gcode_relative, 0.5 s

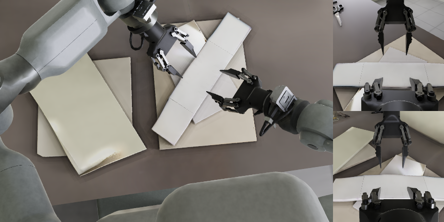R 353 -136 79, 51 58 -64, 76 -66 1, 63. L 407 -70 77, -47 -53 -71, -75 66 0, 63. Camera 117 22 1250, 15 -2 -99, -14 -99 0

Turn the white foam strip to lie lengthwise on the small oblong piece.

T1 G91 G1 X-5.3 Y-11.9 Z-36.8 A0.2 B0.1 C-0.4 S62.0
T2 G91 G1 X15.8 Y9.8 Z-36.1 A0.1 B0.1 C-0.4 S62.4
